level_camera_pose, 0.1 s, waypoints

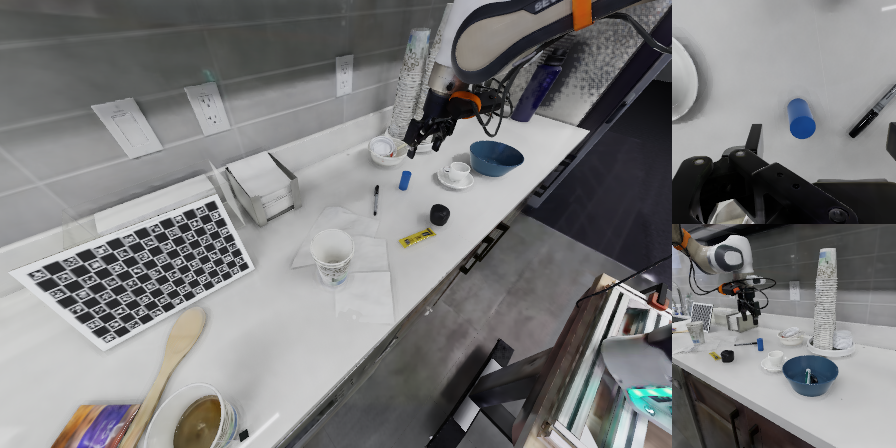R 247 344 586, -4 100 1, -88 -3 -47, 88. Camera 495, 1 74 68, 100 -1 0
R562586397496600501412497453088

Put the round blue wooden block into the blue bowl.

R560592404500600500412500453088
